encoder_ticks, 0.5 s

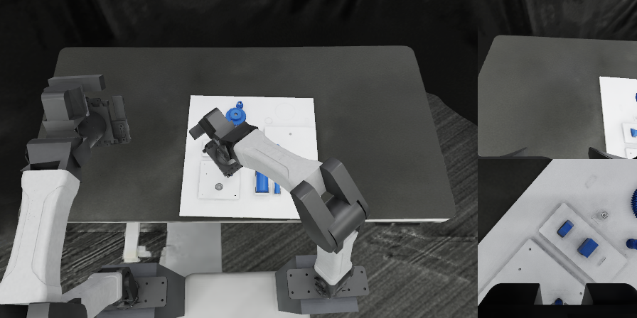R joints 38 108 75 -38 0 0, 298 -21 39, 26 19 -95, 60 -80 0, 9. L joints 0 73 72 -41 0 -1, 339 249 225, 74 0 -67, 1 -100 1, 74. Camera -39 -22 909, 39 -2 -92, -5 -100 1
2480,3275,2901,1611,2052,2053,9,2047,2876,2863,1583,2045,2038,74

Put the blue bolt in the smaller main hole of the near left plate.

2480,3281,2904,1610,2052,2053,0,2047,2876,2863,1583,2045,2038,73
